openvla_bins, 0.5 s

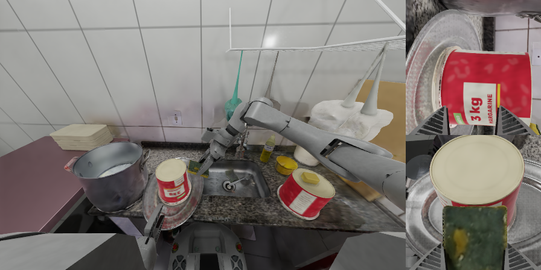R -16 165 573, -56 74 38, 2 -44 90, 65. L -174 323 470, 5 -27 96, 1 -96 -27, 55. Base. Camera 774, -1 -84 -54

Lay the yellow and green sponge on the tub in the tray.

81 102 116 126 114 98 109 128 128 128 128 128 128 119 128 128 128
